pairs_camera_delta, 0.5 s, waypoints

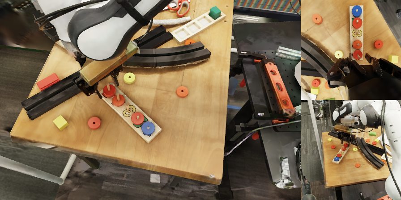R -124 -31 685, 17 58 80, -73 61 -29, 55. Camera 634, 0 -45 -89

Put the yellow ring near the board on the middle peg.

position x=+23 y=-46 z=-48 rotation rx=+11.2 ry=+8.8 rz=+27.8
